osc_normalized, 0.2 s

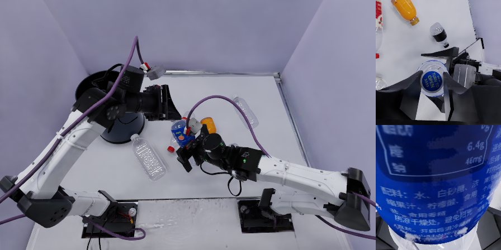R 187 -1 193, 56 67 -50, 74 -67 -6, 87. L 242 40 339, 39 -70 -60, -34 -71 61, 28. Camera -110 9 856, 52 -2 -85, -2 -100 1

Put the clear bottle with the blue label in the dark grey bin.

[-0.041, -0.036, -0.030, -0.011, 0.027, 0.017, -1.00, 0.001, 0.000, -0.002, 0.009, -0.010, -0.003, 1.00]
